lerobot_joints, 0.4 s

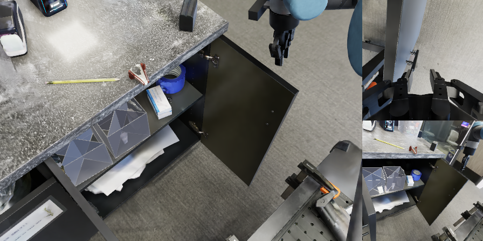R joints -219 -54 89 -114 -99 -53, 546 -316 -23, -25 0 -97, 26 -96 -7, 30. Camera 263 325 714, 37 -34 -86, -67 -74 0
{"j1.pos": -218.9, "j2.pos": -53.6, "j3.pos": 88.8, "j4.pos": -114.0, "j5.pos": -98.8, "j6.pos": -53.4, "grip.pos": 35}

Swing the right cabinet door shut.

{"j1.pos": -216.5, "j2.pos": -53.1, "j3.pos": 92.7, "j4.pos": -118.0, "j5.pos": -98.3, "j6.pos": -50.5, "grip.pos": 14}
